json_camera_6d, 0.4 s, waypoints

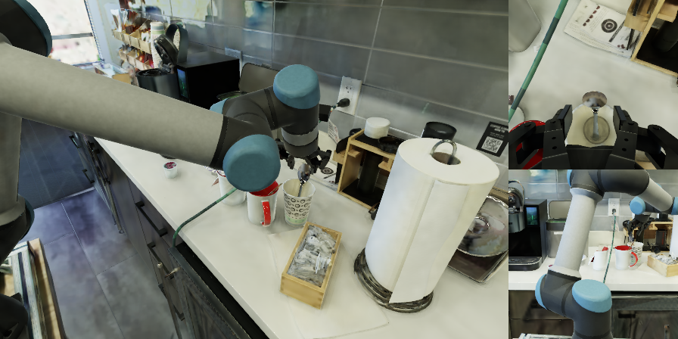R 124 -9 711, 18 46 87, 91 24 -32, 46. Camera 555, 1 -84 -55
{"arm": {"position": [0.124, -0.009, 0.711], "rotation": [0.360, -0.854, 0.375, 0.915, 0.245, -0.321], "gripper": 0.046}}

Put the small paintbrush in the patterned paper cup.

{"arm": {"position": [0.068, 0.019, 0.657], "rotation": [0.819, -0.542, 0.186, 0.571, 0.747, -0.340], "gripper": 0.046}}
